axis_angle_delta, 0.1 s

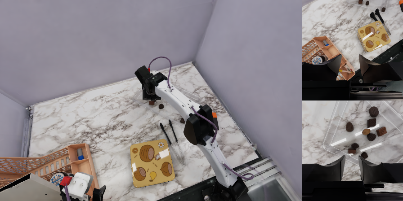R 543 -159 68, 45 -16 -88, -34 -94 0, 45. L 194 172 208, 68 -45 -57, -56 -83 0, 64. Camera 125 -10 756, 50 -17 -85, -34 -94 -1

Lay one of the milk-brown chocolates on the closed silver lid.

right position: 0.2 -0.1 -2.4; rotation: 0.27 0.96 0.06 0.8; gripper: 4.4
left position: 0.0 0.0 0.0; rotation: -0.59 -0.80 -0.02 0.1; gripper: 6.5
